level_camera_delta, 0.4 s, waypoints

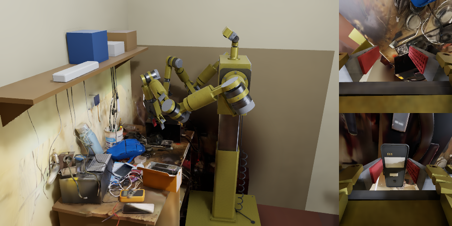R -44 711 2092, -13 99 4, -6 3 -100, 50. L -68 735 1769, 24 94 25, -73 1 69, 62. Camera 928, 0 34 94, 100 0 0

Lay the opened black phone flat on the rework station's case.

R511539507497517505495 L500500500500500500502
